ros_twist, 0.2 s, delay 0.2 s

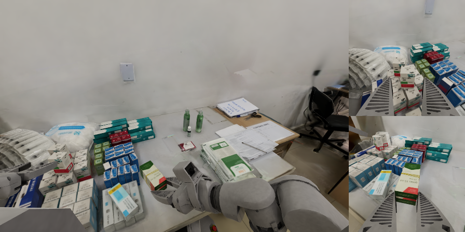R 75 62 125, 49 63 -61, 78 -62 -2, 56. L 100 480 206, 85 6 -52, 7 -100 0, 79. Base. Camera -237 25 613, 86 -2 -51, -1 -100 2

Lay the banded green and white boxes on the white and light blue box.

right_twist: {linear: {x: -0.092, y: 0.135, z: 0.009}, angular: {x: -0.04, y: 0.02, z: 0.65}}
right_gripper: {position: 0.052}
left_twist: {linear: {x: 0.000, y: 0.000, z: 0.000}, angular: {x: 0.00, y: 0.00, z: 0.00}}
left_gripper: {position: 0.080}
cmd_vel: {linear: {x: 0.000, y: 0.000}, angular: {z: 0.00}}
